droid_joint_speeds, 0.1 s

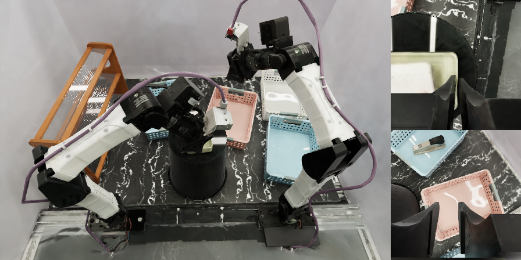R joints 20 94 114 -56 -23 -23, 375 -105 365, 56 62 -55, 79 -61 12, 27. L joints -61 84 102 -72 15 19, 126 5 306, 5 -62 -78, -100 -10 2, 2. Camera -199 21 864, 57 0 -82, -2 -100 -1

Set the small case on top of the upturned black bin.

[0.00, 0.00, 0.00, 0.00, 0.00, 0.00, 0.71, 0.01, -0.04, -0.07, 0.05, 0.01, 0.01, 1.00]
